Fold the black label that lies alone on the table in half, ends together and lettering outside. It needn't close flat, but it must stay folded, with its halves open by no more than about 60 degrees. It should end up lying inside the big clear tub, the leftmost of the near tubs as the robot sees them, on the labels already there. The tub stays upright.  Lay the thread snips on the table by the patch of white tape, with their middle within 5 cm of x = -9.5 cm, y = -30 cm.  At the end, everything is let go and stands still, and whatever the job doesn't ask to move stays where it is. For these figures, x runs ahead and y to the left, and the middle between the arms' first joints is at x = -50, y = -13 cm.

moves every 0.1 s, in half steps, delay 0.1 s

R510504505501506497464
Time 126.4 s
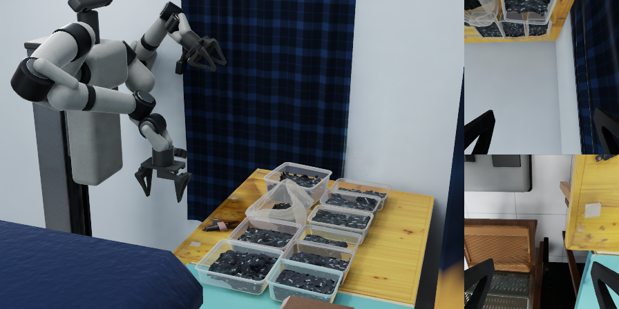C520 R451674649498600501593502464089e384587616 L486608754576560475532499595089e408623818

R520510508502512493464 L501496502
R538516518504522488478 L503496501
R549520523505528485500 L501498502
R553522529509532484500e542558499
R551526530511534483500e537564501
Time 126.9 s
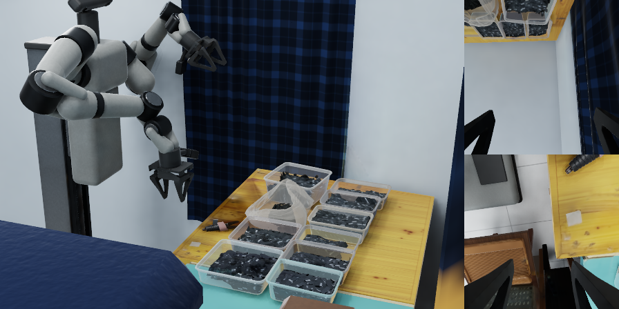C520 R460677653509600504584494446053e388597615 L486608754576560475532499595089e408623818

R552520526510534481500
R553518528510532481500
R540524532515532484500
R539526537517532483500e507590519
R539526537519534482500e503586525
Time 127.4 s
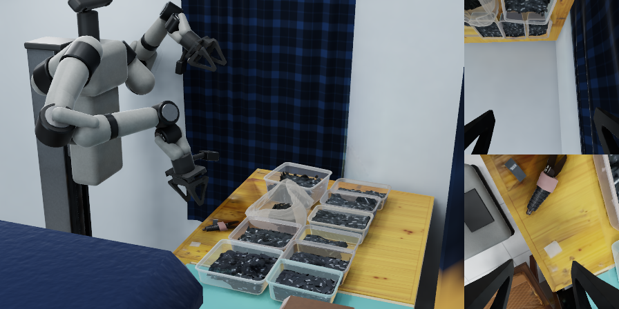C520 R473680658528596507562487423053e393617618 L486608754576560475532499595089e408623818

R547522534523536481500
R546520526523534481500
R531528531524528485500
R526524525521524488500
R524520519517522489500
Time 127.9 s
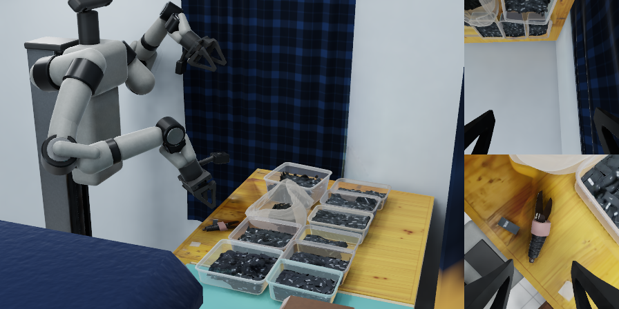C520 R482685664544589514539495408053e391636625 L486608754576560475532499595089e408623818

R518514515514516491500
R512510510511512494500
R506504500506506498500e493530522
R506500498e497522516
hold
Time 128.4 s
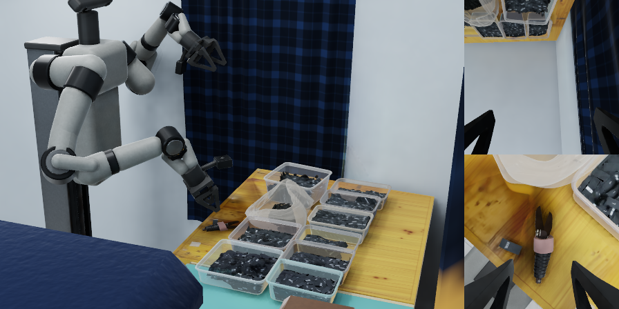C520 R485688664549586514530499405053e389643629 L486608754576560475532499595089e408623818

R503498508
R502498506
R502498506
R501500504
R501500504
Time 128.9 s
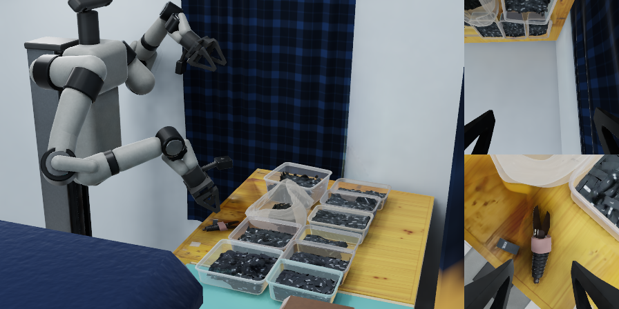C520 R485687665549586515530500405053e389644630 L486608754576560475532499595089e408623818

hold
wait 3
R503510501499502503500
R506522504498502505500
R511536502495502510500
R515542495491504512500e528528537
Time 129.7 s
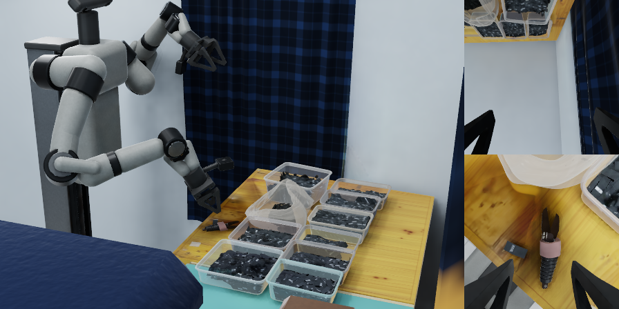C520 R485691668545587517531502405053e391646633 L486608754576560475532499595089e408623818

R517538494493504509500e524532538
R514536503499504509500
R508534497498504507500
R503530497
R504520499
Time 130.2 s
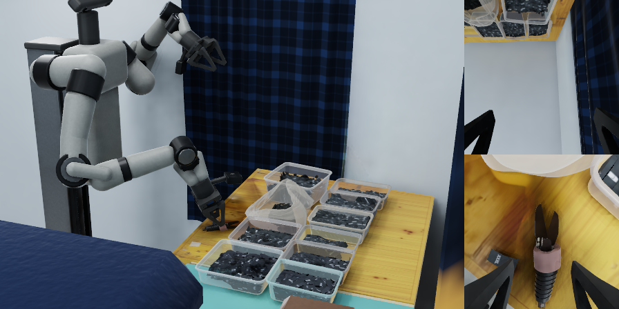C520 R488700668540591513528501404053e396650638 L486608754576560475532499595089e408623818

R504518494496502501500e500514517
R504512494e499518520
R499508498
R499504492
R502500489
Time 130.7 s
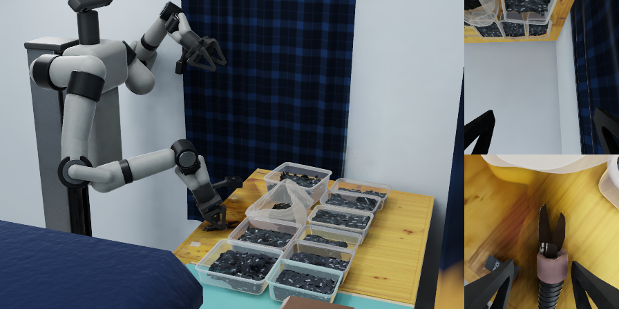C520 R488703669539591512528501404053e396652640 L486608754576560475532499595089e408623818

R502500489
R502498489
R502498489
R501500491
R499502496
hold
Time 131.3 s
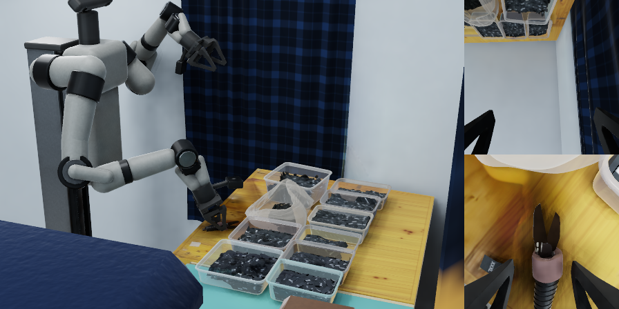C520 R489703667540591511528500404053e396652640 L486608754576560475532499595089e408623818

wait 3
R501500497500500500460
R502500499500500500460
R501498502500500500460
R501498502502498499474
R500500500500500500474
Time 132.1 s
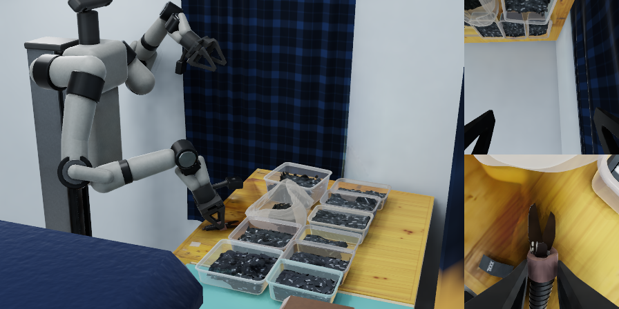C520 R489703667540591511528500404026e396652640 L486608754576560475532499595089e408623818

R499502503500500500474
R500500500
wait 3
R494484496
R488470490
R481456464
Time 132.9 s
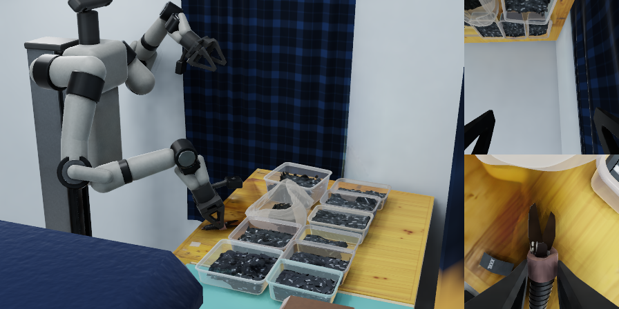C520 R487700667539591511528500404026e394651639 L486608754576560475532499595089e408623818

R473454444
R466474423
R462498418
R466524429
R473534444
